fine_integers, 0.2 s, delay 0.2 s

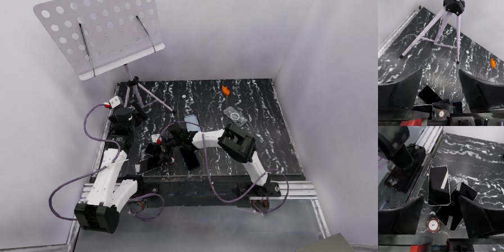R 168 214 77, -31 88 -36, 95 32 -2, 85. L 307 304 249, 89 21 -40, 36 -87 35, 85. Camera -180 25 960, 51 2 -86, 0 -100 -2
16836,21428,7749,-11911,-16394,-7905,8520,30651,30424,24944,24368,7784,16738,8520

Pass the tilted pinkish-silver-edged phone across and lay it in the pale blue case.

15467,22367,7393,-11275,-16659,-7667,8520,30657,30425,24956,24363,7783,16743,8520
